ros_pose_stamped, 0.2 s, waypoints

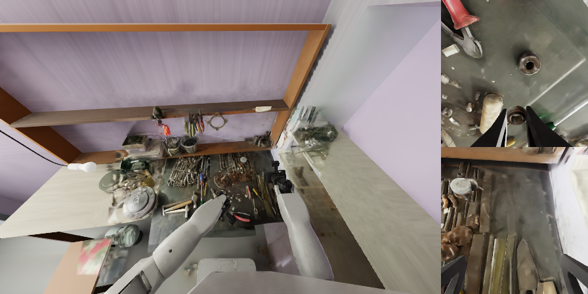R 601 -284 200, 79 -8 -61, 1 -99 14, 89. L 391 58 94, 7 4 -100, -69 72 -2, 18. Base. Camera 155 61 924, 69 0 -73, 0 -100 0
right_pose: {position: {x: 0.6005, y: -0.2841, z: 0.1996}, orientation: {x: 0.896, y: 0.034, z: 0.439, w: 0.059}}
right_gripper: {position: 0.0892}
left_pose: {position: {x: 0.3913, y: 0.0579, z: 0.0940}, orientation: {x: -0.372, y: 0.928, z: 0.005, w: 0.037}}
left_gripper: {position: 0.0182}
base: {forward: 0.0000, left: 0.0000, turn_left: 0.000}

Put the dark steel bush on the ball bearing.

right_pose: {position: {x: 0.6007, y: -0.2841, z: 0.1997}, orientation: {x: 0.896, y: 0.034, z: 0.440, w: 0.059}}
left_pose: {position: {x: 0.3726, y: 0.0571, z: 0.0799}, orientation: {x: -0.322, y: 0.946, z: 0.003, w: 0.034}}
left_gripper: {position: 0.0129}
